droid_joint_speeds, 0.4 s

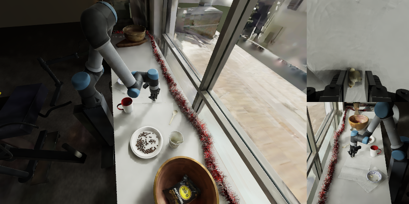R joints -203 -62 127 -158 -84 -152, 501 -44 25, 8 7 -99, 78 62 11, 20. Camera 319 -729 836, 15 62 -77, 97 -23 0

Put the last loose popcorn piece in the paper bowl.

[0.00, 0.00, 0.00, 0.00, 0.00, 0.00, 0.77]
